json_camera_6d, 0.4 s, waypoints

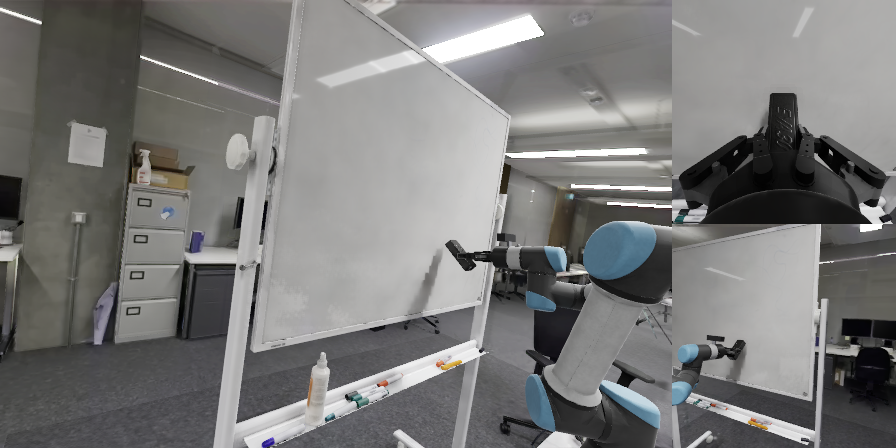R 473 117 1189, -66 4 75, 75 8 66, 42. Camera 568, 15 -99 -6
{"arm": {"position": [0.473, 0.117, 1.189], "rotation": [0.031, -0.996, 0.080, 0.747, 0.076, 0.661], "gripper": 0.042}}

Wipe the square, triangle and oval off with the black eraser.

{"arm": {"position": [0.434, 0.285, 1.171], "rotation": [-0.241, -0.896, 0.374, 0.745, 0.076, 0.663], "gripper": 0.002}}
